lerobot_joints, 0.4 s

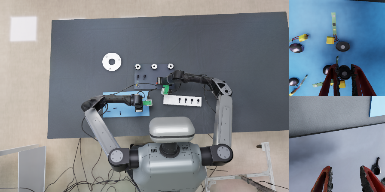R joints 21 159 -85 -14 -59 -103, 446 -3 59, 1 44 -90, 4 89 44, 28. L joints -15 146 -51 27 90 -6, 301 145 44, -1 -4 -100, -100 -4 1, 13. Camera 170 116 1482, 13 -1 -99, -4 -100 0
{"right_j1.pos": 21.0, "right_j2.pos": 158.8, "right_j3.pos": -85.1, "right_j4.pos": -13.9, "right_j5.pos": -59.2, "right_j6.pos": -103.4, "right_grip.pos": 33, "left_j1.pos": -15.0, "left_j2.pos": 146.3, "left_j3.pos": -51.5, "left_j4.pos": 27.5, "left_j5.pos": 90.2, "left_j6.pos": -6.3, "left_grip.pos": 15}

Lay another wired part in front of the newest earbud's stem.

{"right_j1.pos": 20.6, "right_j2.pos": 156.4, "right_j3.pos": -79.7, "right_j4.pos": -17.1, "right_j5.pos": -63.3, "right_j6.pos": -99.1, "right_grip.pos": 33, "left_j1.pos": -17.2, "left_j2.pos": 148.7, "left_j3.pos": -56.0, "left_j4.pos": 26.3, "left_j5.pos": 89.6, "left_j6.pos": -3.4, "left_grip.pos": 0}
